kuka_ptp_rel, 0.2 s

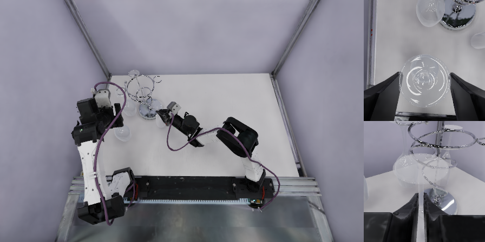R joints 55 118 59 71 0 -4, 327 161 188, 56 80 20, 81 -58 5, 7. L joints 15 52 67 -56 9 8, 240 351 260, 75 5 -66, 6 -100 0, 70. Camera -168 16 962, 49 3 -87, 1 -100 -3

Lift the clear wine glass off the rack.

R: PTP_REL {A1 1.07, A2 0.61, A3 0.49, A4 0.29, A5 1.58, A6 -0.57}
R: GRIP(0.0)
L: PTP_REL {A1 2.73, A2 0.28, A3 0.21, A4 -0.66, A5 2.66, A6 2.57}
L: GRIP(54.1)
